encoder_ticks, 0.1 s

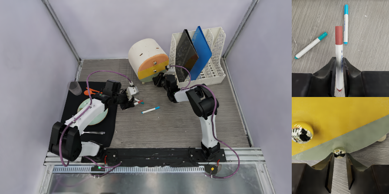R joints 27 123 64 46 1 30, 502 -31 64, 87 43 -24, 28 -83 -49, 22. L joints -21 77 51 -25 36 35, 275 110 123, 26 -74 -63, -94 -34 2, 12. Camera -160 8 963, 50 3 -87, 0 -100 -3
2352,3452,2775,2568,2058,2387,22,1809,2928,2629,1769,2459,2450,12

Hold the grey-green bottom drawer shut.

2356,3372,2630,2672,2068,2389,0,1809,2928,2629,1769,2459,2450,0
